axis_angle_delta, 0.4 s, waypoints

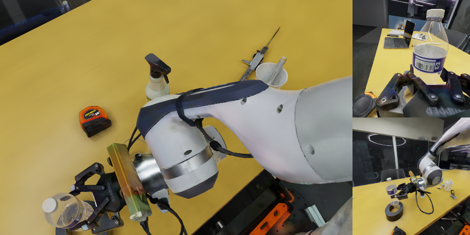R 392 432 168, 25 94 -24, 97 -22 12, 62. Camera 128 352 829, 41 -31 -86, -60 -80 0

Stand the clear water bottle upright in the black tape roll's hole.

position: 0.0 0.6 -1.1; rotation: 0.57 0.58 -0.58 10.3; gripper: 2.1
